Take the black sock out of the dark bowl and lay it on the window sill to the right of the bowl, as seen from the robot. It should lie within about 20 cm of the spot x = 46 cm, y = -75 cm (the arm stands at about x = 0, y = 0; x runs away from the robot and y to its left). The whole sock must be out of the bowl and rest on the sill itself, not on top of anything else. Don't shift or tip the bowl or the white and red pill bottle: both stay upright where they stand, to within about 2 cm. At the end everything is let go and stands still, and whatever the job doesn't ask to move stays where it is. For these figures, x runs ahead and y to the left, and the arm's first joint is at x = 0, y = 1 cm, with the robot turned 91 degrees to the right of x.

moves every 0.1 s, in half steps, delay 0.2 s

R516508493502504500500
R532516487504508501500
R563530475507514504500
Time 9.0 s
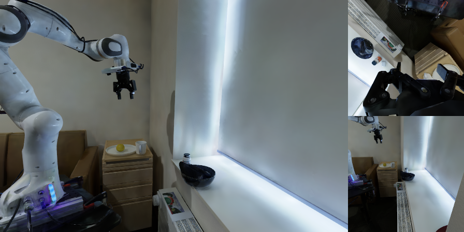C508 R431512498508600501411507544085e356447400

R588542464509520504500
R617556452513526507495
R635566444515528507495
R644572442517530508494
R646574442516530510500
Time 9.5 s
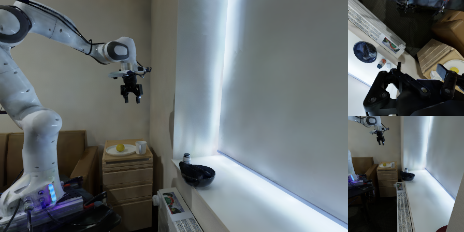C508 R445518492506600505416502555082e359447401

R645572446518530510495
R647572449519530508500
R651568450517530508495
R655566451517530508500
R658566451517530508500
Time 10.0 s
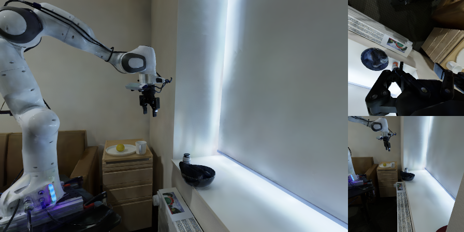C508 R474534478503599517432490572074e370446409

R663568450515530507500
R665572451515530507496
R666576453513530507500
R667584457513530507494
R668590462513530507500
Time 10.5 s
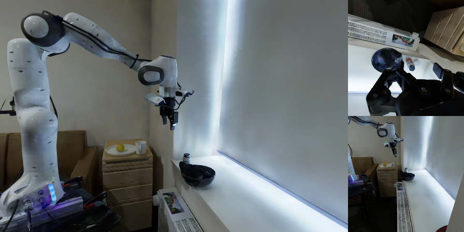C508 R497545469502596527448478583069e385448421

R665600467515530507500
R662606471515528507500
R651616483515528507495
R643622495516526510495
R618622514517524508495
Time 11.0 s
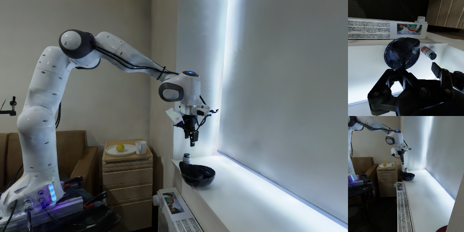C508 R524563460505594535469468590064e408459434

R599616526515522507500
R573600533513518507500
R557582537511518505500
R544558534510516502500
R535540528510514502500
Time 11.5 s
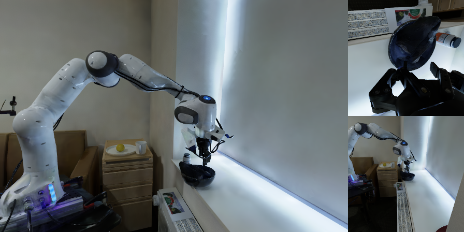C508 R540586462506591541484460590058e427476439

R527518518508510500500
R522502511506508499500
R519494506504506499500
R516492503504506499500
R513494505504506501500
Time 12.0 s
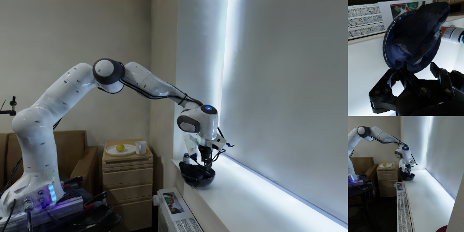C508 R543593465507590543489458590058e431483440

R514496503504506501500
R512496503
R508500502
R504502501
hold
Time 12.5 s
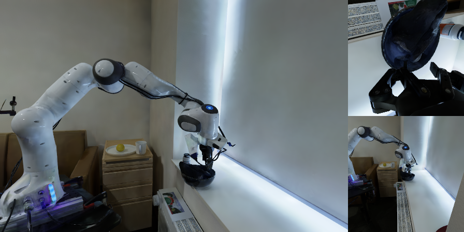C508 R545592466508589544491457590058e432483440

hold
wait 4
R500516510
R500534518
R504554528
R508566530
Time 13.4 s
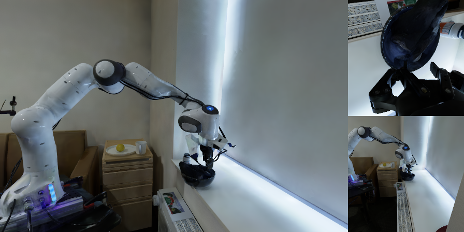C508 R545593466508589545492456589058e432484440

R510564529
R509550523
R511540517
R509530514
R510524512
